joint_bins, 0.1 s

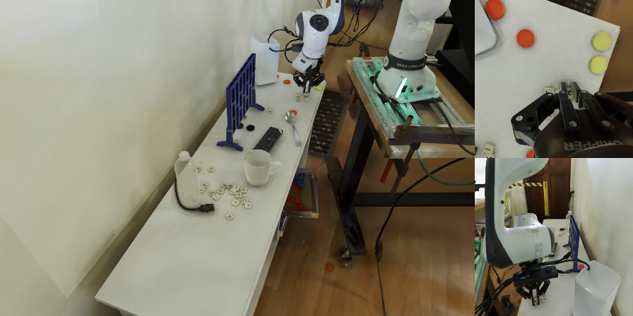R joints -18 38 -16 -140 -127 175 10, 273 -195 22, -3 -25 -97, -100 4 2, 17. Camera 566 1070 825, 1 -72 -69, -100 0 -1

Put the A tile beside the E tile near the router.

127 128 128 128 128 128 128 0
